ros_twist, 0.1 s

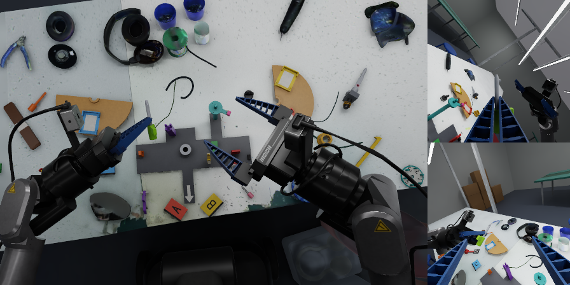R 360 -94 343, 62 78 -11, 74 -63 -23, 101. L 395 63 275, 48 -86 17, -51 -12 85, 6. Camera 241 -57 859, 17 -2 -99, -11 -99 0

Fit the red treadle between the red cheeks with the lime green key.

right_twist: {linear: {x: -0.040, y: 0.193, z: 0.092}, angular: {x: 0.82, y: 0.11, z: 0.37}}
right_gripper: {position: 0.101}
left_twist: {linear: {x: 0.000, y: 0.000, z: 0.000}, angular: {x: 0.00, y: 0.00, z: 0.00}}
left_gripper: {position: 0.000}
